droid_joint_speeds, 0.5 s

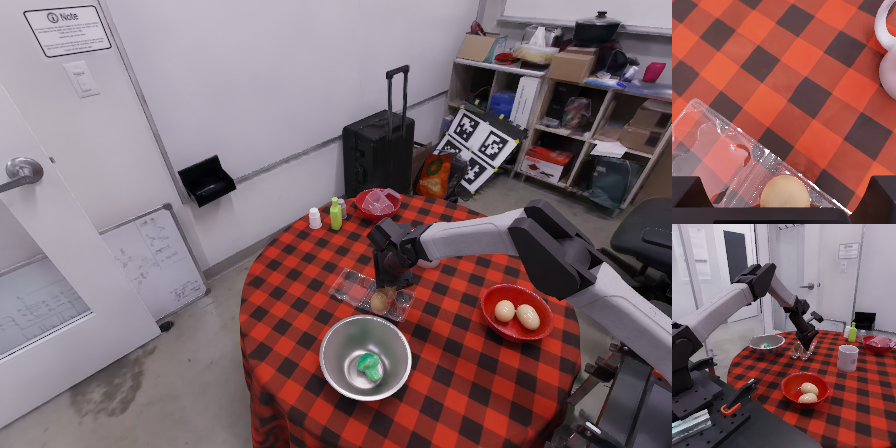R joints 4 157 121 -26 17 38, 581 11 54, 46 -27 -84, -61 -79 -8, 40. Camera 227 494 761, 58 -51 -63, -69 -72 -5

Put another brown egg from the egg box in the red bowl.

[-0.06, -0.47, -0.26, -0.20, -0.06, -0.11, 0.51]
